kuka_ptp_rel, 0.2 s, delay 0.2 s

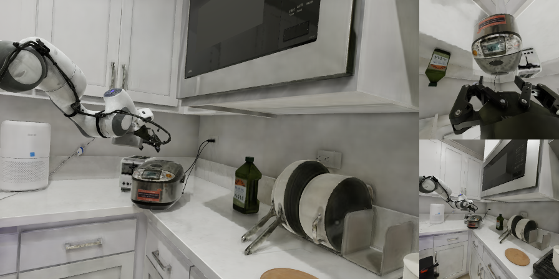R joints 11 5 15 -113 -8 167 6, 671 327 280, 69 32 -65, -42 91 0, 87. Camera 63 -697 391, 69 72 -4, 72 -69 8

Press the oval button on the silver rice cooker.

PTP_REL {A1 -0.62, A2 0.06, A3 0.61, A4 0.09, A5 -0.20, A6 -0.03, A7 0.14}
